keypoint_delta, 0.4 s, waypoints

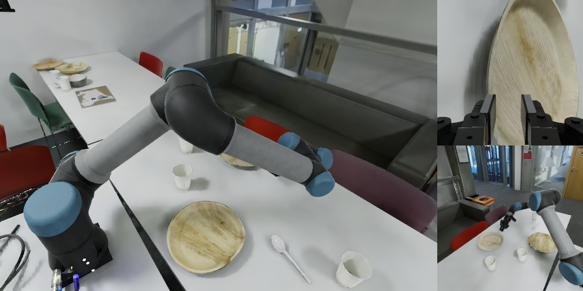R 215 666 779, -53 58 62, -19 -80 57, 21. Camera 735, 2 60 80, 100 -3 0

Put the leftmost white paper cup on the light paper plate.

R409448538476536434518485540
